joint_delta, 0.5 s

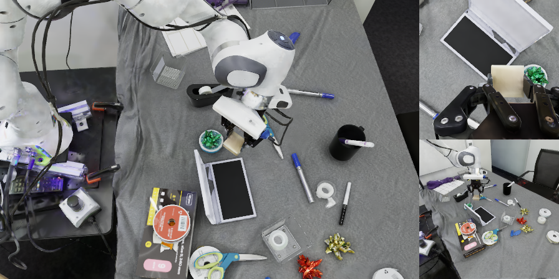R joints 12 30 -17 -110 -8 124 -46, 557 -90 129, -26 -25 -93, -72 70 1, 51. Camera 448 -536 1046, 3 45 -89, 100 -7 0

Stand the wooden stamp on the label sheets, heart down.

R610458536471583422795460
